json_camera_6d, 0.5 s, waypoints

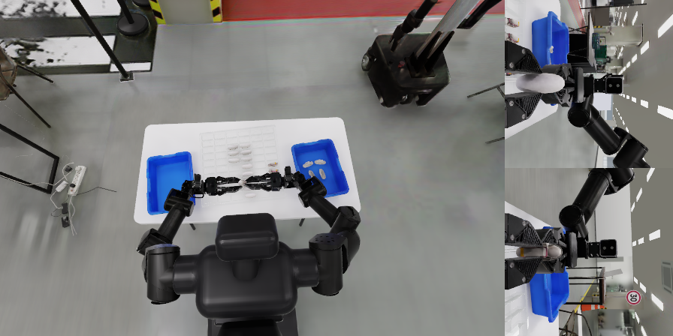R -22 73 1212, -100 5 0, -4 -92 39, 12. L -61 78 1219, 100 -7 3, 8 92 -37, 22. Camera 1328, 0 -37 -93
{"right": {"position": [-0.022, 0.073, 1.212], "rotation": [-0.021, -0.393, -0.919, -0.043, -0.918, 0.394], "gripper": 0.012}, "left": {"position": [-0.061, 0.078, 1.219], "rotation": [0.001, -0.373, -0.928, 0.080, 0.925, -0.371], "gripper": 0.022}}

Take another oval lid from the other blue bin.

{"right": {"position": [0.016, 0.071, 1.214], "rotation": [-0.106, -0.451, -0.886, 0.039, -0.892, 0.450], "gripper": 0.041}, "left": {"position": [-0.072, 0.078, 1.226], "rotation": [0.128, -0.380, -0.916, 0.068, 0.925, -0.374], "gripper": 0.000}}
